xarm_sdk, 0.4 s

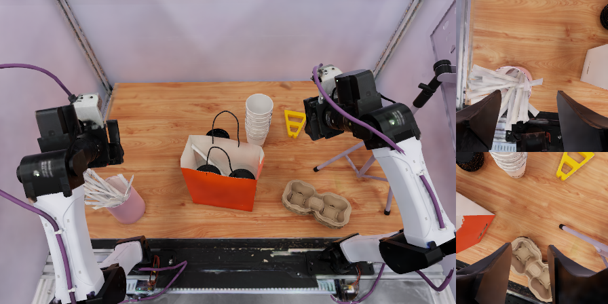R 280 -193 341, 67 27 -70, 38 -93 1, 37. L 200 331 352, 72 6 -69, 8 -100 0, 60. Camera -166 22 945, 52 2 -85, 0 -100 -2
right.set_servo_cartesian([279.7, -193.2, 341.2, 179.5, -45.9, 22.6])
right.set_gripper_position(370)
left.set_servo_cartesian([200.1, 330.6, 351.7, -179.8, -46.6, 4.7])
left.set_gripper_position(593)

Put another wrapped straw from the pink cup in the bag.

right.set_servo_cartesian([280.0, -193.1, 340.9, 179.4, -45.9, 22.6])
right.set_gripper_position(361)
left.set_servo_cartesian([203.0, 324.1, 332.0, -173.3, -43.3, -0.2])
left.set_gripper_position(242)
